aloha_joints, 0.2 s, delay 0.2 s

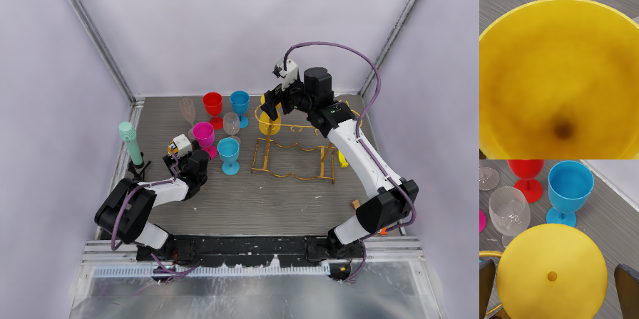R joints 23 88 92 -25 -18 -13, 411 -84 352, 70 63 -34, 69 -71 10, 87. L joints -30 85 29 26 -61 -26, 343 264 110, 80 54 -26, 55 -83 -2, 86. Camera -162 11 973, 49 2 -87, -1 -100 -3
[-0.532, 1.485, 0.509, 0.452, -1.060, -0.454, 0.99, 0.395, 1.544, 1.605, -0.430, -0.306, -0.226, 1.00]

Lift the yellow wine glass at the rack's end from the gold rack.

[-0.533, 1.486, 0.514, 0.441, -1.056, -0.458, 1.00, 0.402, 1.555, 1.606, -0.423, -0.305, -0.230, 1.00]
